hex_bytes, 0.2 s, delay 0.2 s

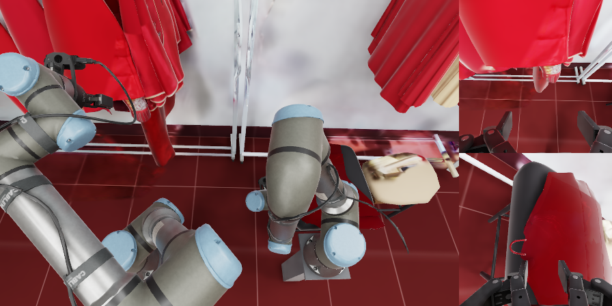R 270 1156 440, 57 72 39, 76 -65 7, 46. L -398 611 506, -3 86 50, 100 3 1, 87. Camera 1205, 0 87 49, 100 0 0

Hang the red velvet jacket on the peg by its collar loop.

7FA7E78208008008007C680080080080080080000F
